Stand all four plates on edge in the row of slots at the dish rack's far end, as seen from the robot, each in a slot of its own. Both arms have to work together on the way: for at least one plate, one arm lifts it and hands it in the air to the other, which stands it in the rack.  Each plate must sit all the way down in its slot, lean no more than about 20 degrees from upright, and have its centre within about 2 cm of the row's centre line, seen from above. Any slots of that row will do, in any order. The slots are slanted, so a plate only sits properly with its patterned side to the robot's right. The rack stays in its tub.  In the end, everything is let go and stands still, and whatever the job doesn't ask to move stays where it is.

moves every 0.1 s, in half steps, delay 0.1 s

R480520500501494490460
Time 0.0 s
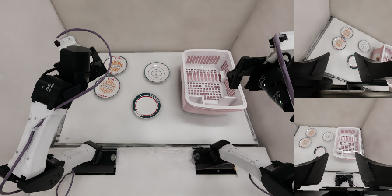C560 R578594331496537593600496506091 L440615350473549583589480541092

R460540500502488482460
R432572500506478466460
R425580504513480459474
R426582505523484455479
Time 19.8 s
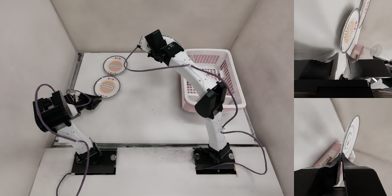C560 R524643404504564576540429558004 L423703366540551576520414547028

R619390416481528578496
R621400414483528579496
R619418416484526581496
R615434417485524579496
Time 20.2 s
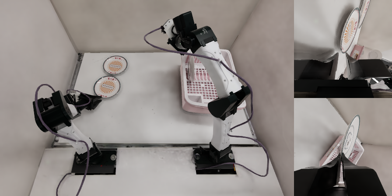C560 R544630396494572570569453555004 L423703366540551576520414547028

R612464420483522579496
R605478427485520579496
R596502441485518579496
R589514454490518581496
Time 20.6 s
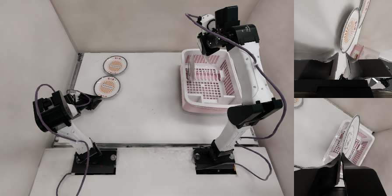C560 R568627385483575563589484543004 L423703366540551576520414547028

R568532486495516581496
R549546513500516579496
R508558554507508567496
R477564585512502552496
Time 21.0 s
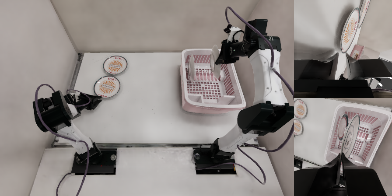C560 R585639381469575558595519526004 L423703366540551576520414547028

R454548599518496535496
R449542599517494526496
R456516569515494516496
R466490539517494511496
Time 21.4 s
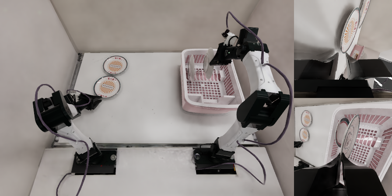C560 R584652393461571559592532523004 L423703366540551576520414547028

R477474520516496510496
R483472511516496510496
R484474507513496510496
R484476504511494509496
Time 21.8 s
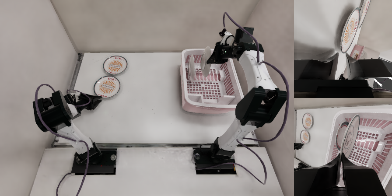C560 R582652396460569561592532523004 L424704366540551576520414547028

R484478501510494507496
R487480499508496506496
R493484496506498503496
R496484496
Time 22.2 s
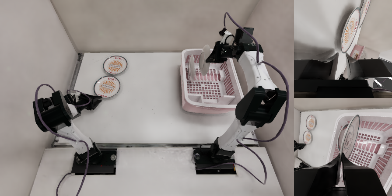C560 R580652397457566562590535526004 L424704366540551576520414547028

R499482496
R500486497
R501492499
hold
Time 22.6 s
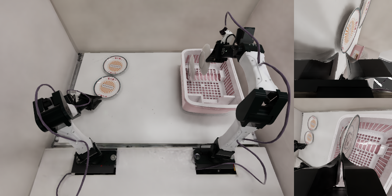C560 R580649396456564563590535527004 L423704366540551576520414548028

hold
R501504501
R501504501
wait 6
R494522508 L493508507
R489540517 L484516513
R483560525 L487516524
R483580528 L486508537504500504500
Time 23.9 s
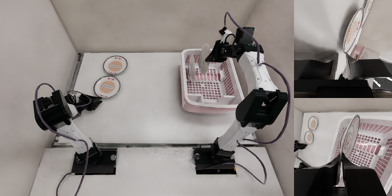C560 R579650397456563564590534528004 L423706366541552575518415550028

R491588525 L494500545507500507500
R501594521 L503502548504500507500
R517586514497504503496 L507502550504498507500
R527576510500504506496 L511502548501498507500
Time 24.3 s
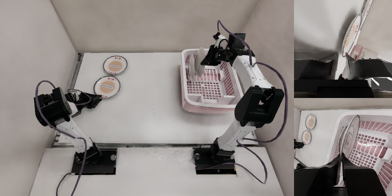C560 R576659399456564563590534529004 L423706370542551575517414548028

R532566507500502508496 L504502535501498507500
R534564500499500510496 L498502524501496507500
R531562500499500510496 L494500514501496507472
R525560500499500510496 L494496511501496507472
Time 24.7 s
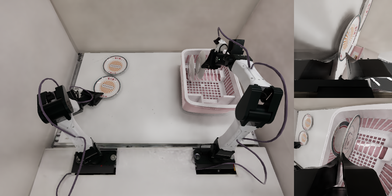C560 R579665399456563564590534528004 L424706374542551575518414548028

R517560503499498507496 L496488507503498506482
R511562503497498506496 L497480506
R508552503 L496472504
R508542500 L499462504
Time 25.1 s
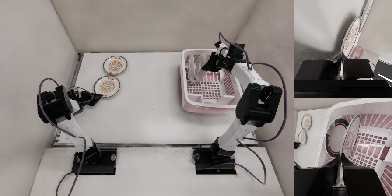C560 R582670399455561565589536527004 L424707374539552576518415549004

R499532499496498493520 L501428504
R493528499496498482520 L501398507506502503497
R487524496494498483518 L501354510510504504497
R487520493493500484500 L499324516511506506497
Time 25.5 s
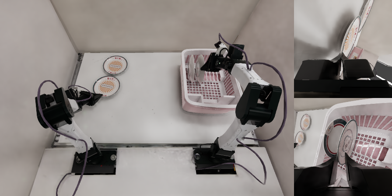C560 R582671400456561566590534528022 L424701373539555574517417553004

R504498473492502489500 L530322513507518510497
R526478452492504491500 L562336506499528513497
R523458427502496482500 L616372495489544520497
R510436408513488473500 L654400485480556525497
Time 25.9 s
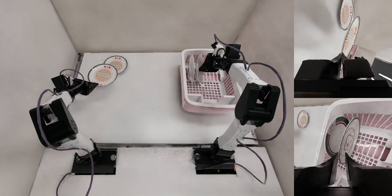C560 R580671398457563564590531529023 L426676377540554574525416548004

R485436397523480461500 L674424480477562528497
R462446397527476453500 L671432477479562532497
R442466405527474448519 L666442480480560534497
R427482412527472445519 L663458482479558535497
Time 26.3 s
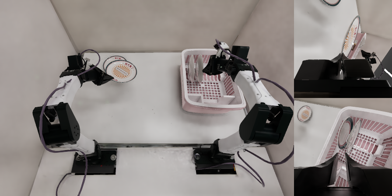C560 R576658385460559570590513541025 L453663377553565554550424543004

R428488425530474442514 L660464482476558535497
R431490433533476442500 L658460481477558537497
R432490443537480441500 L650446481483544528497
R432490449538482442500 L642436478489528520497
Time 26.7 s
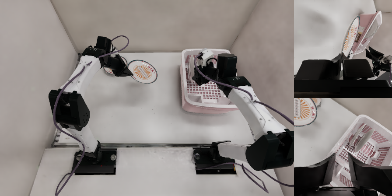C560 R559653372459556572580485558041 L481657378554578530572438530004

R432492454540484441500 L608440472490514513497
R435492460541486442500 L581440476493502507497
R435492466544486442500 L541458485494496503497
R434492470544488442500 L513476487496494501497
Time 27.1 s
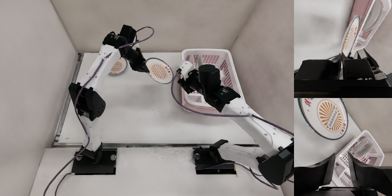C560 R542650362457551575561456565041 L501649376552583522580444522004

R435490477546490444500 L500486492
R434488481546490446500 L501484496
R445500495536498454500 L504482499
R453510504527504462500 L504480499
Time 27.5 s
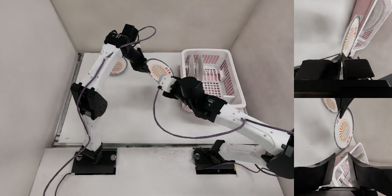C560 R526647354455544578540432561041 L501649375550584520580446526004

R482510513517510472500 L506480500
R500500514513512485500 L506482500
R513488516511512492500 L504484501
R513484513510512496500 L503488500
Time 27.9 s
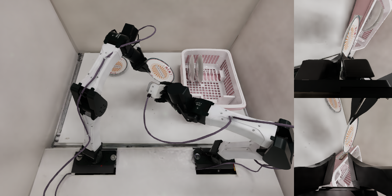C560 R520650354459544580529423557041 L501648375550584521580446526004

R511488511507510496500 L501490499
R511492509504510496500 L501494499
R508494506504508496500
R504496504503504497500
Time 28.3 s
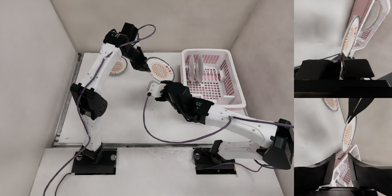C560 R521649355462542582531422554041 L501647376551583522580445526004

hold
hold
hold
hold
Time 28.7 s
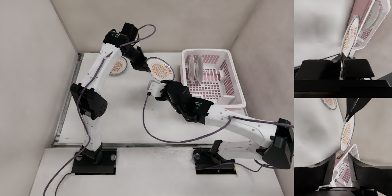C560 R522649355464542584530421553041 L501647376551583522580445526004

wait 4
R493508513
R486518525
R479526541
R476528547
R481522552
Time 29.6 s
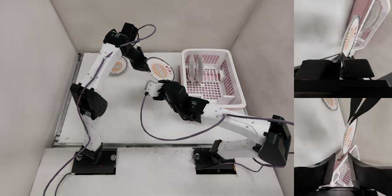C560 R519652358464543583529421553041 L501647376551583522580445526004

R481512549
R487502535503498506500
R493496521
R500494508501498504460
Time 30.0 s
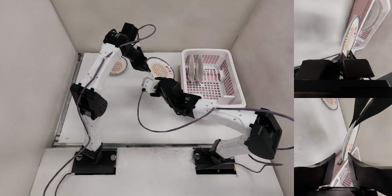C560 R516655364464543583529421553041 L501647376551583521579445526004

R503494506500500503460
R506496503500500503470
R504502499
R504502499
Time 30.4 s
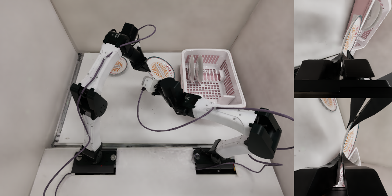C560 R516654365464541584530420552005 L501647375551584521580445525004

R504502499
R504502499
R504500499
R506502497 L501498501500500500540
R506500497 L500498500500500500540
R506500497 L500498500500500500540
R507496499 L494506500499500504518
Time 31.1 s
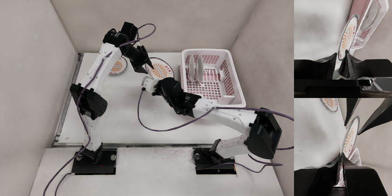C560 R516655365462542582529421554005 L502645375552582522579443525043

R507494499 L490494499501500504513
R507494499 L484480496506500503507
R507494499 L480464491510500499500
R506496500 L475454486513500499500
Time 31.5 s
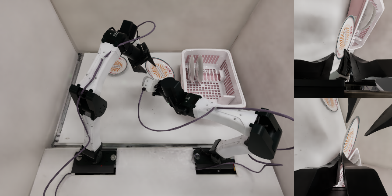C560 R516654364462542582529421554005 L502642376554581524578441523058

R504500499 L456444490510500499500
L441442497
L401482516
L366536529490502510500
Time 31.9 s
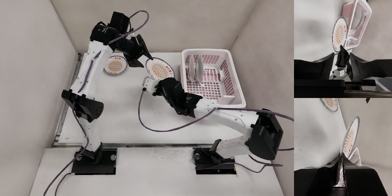C560 R517654364462542582530421554005 L497627375558574534574434517058

R501492501 L353624542479504515500
R500488500 L354658543477506514500
R499458501 L377672543486506508470
R499428501 L397652549500506503470
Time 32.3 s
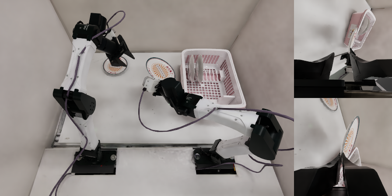C560 R517654364463542583530421554005 L474639381554579531575439526054

R523400509493506513496 L418624551514486494478
R548378517486514525496 L429602553523468489500
R589382516474522539496 L439592552526452483500
R612402510463524545496 L445580563528442480500
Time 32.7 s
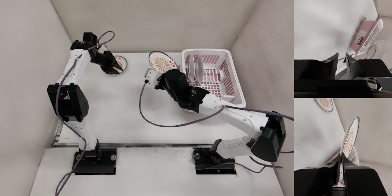C560 R522641367465542584537424553005 L460661385553578534570438535028

R622430498455522548496 L444580575528436480500
R620450488449518551496 L442590580526434480500
R617468482447516552496 L439596580523430480500
R615474479447514555496 L435596582521426482500
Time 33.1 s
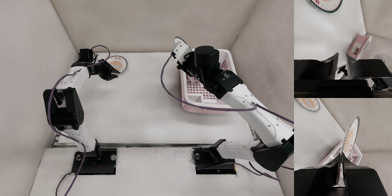C560 R545626371472546584563442552005 L454673390548569554552428546028

R610482481447512558496 L435594582523424483500
R608484484450510561496 L435600585520422483500
R602498495452508562496 L436612580517422483500
R596520506447506563496 L439620575513422482500
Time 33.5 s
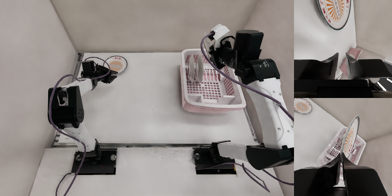C560 R572619371475553581583469546005 L448685399534558573528419551028

R585550526446506565496 L447610566510436487500
R576566540449506568496 L454596562510450493500
R542588560453508569496 L466566542508468497500
R519598574456510569496 L472546525504478501500
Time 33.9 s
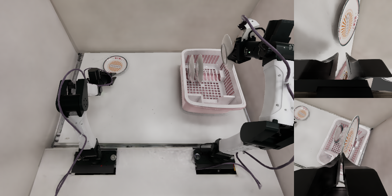C560 R593625377472562573593500536005 L442699407518554582507416554028

R483604588466506559496 L479524515504484504500
R461600597477504548496 L482520510503488506500
R447578589491498534496 L483526506499490507500
R443562579500496525496 L486532503496492507500
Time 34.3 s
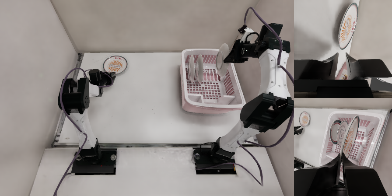C560 R598643389464568564593526525005 L441699410515551585504414551028

R449538553501492518496 L489534500494492506500
R463522534501494516496 L492532497493496504500
R474514520500494514496 L496518499
R477512511499494513496 L499504499
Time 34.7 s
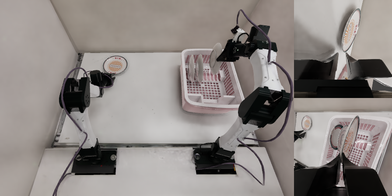C560 R594647396462566565592529525005 L439703410511553584503415553028

R477516506496492513496
R476516504494492511496
R477516503494492511496
R480514503496492510496
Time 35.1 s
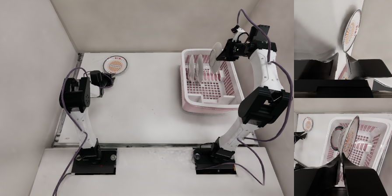C560 R593648397460565565592531525005 L439704410511553584503415553028

R486506500497494506496
R493498499
R497494497
R500494497
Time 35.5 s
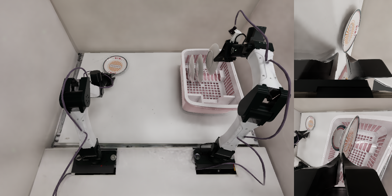C560 R591650398456564563590535527005 L439704410511553584504415553028

R501496499
R501496499
R501496499
R501496499
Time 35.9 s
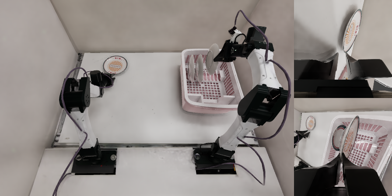C560 R591650397456564562590535527005 L439704410511553584504415553028

R503494500
R501494501 L501496501
R501494501 L501496501
R501496501
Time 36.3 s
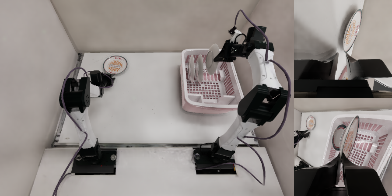C560 R591650397456565562590535527005 L439704410511554584504416553028

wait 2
R499522507 L493506507
R493544513 L484514513
R493568516 L486518525
R494586511 L490526532
